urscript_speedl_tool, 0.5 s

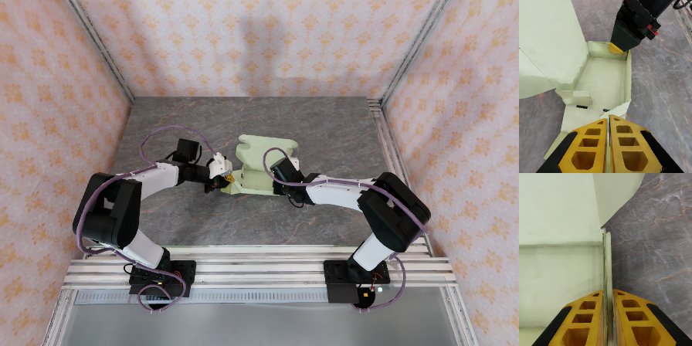R 83 817 414, -16 83 53, 98 19 0, 6. L -97 765 403, 82 56 12, 14 0 -99, 0. Camera 851, 0 87 49, 100 0 0

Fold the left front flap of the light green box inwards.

speedl(in_tool([0.000, 0.000, 0.000, 0.00, 0.00, 0.00]), a=5) # right
rq_move(255) # right
speedl(in_tool([0.010, 0.001, 0.022, -0.01, -0.01, 0.00]), a=5) # left
rq_move(255) # left
